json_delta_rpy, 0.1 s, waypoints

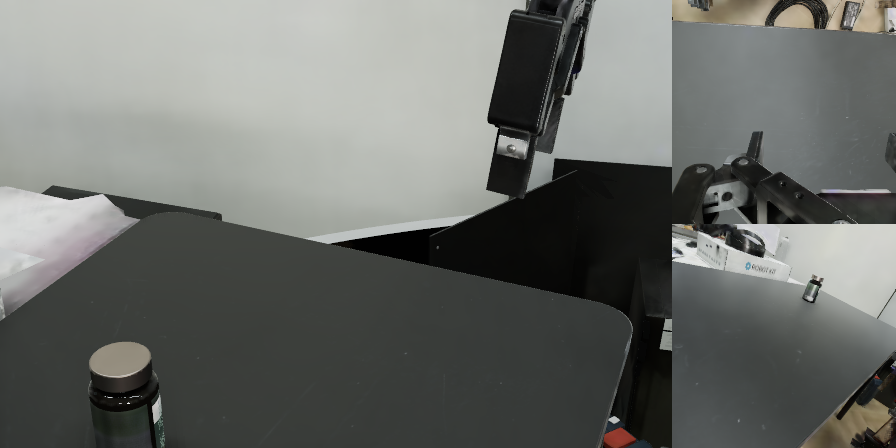R 279 -104 380, 9 10 -99, 0 100 10, 88. Camera 198 415 610, 32 -83 -46, -93 -36 0

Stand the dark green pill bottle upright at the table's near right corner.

{"arm": {"position": {"x": 96.5, "y": -16.2, "z": -39.0}, "rotation": {"roll": 0.0, "pitch": -0.2, "yaw": 0.0}}}
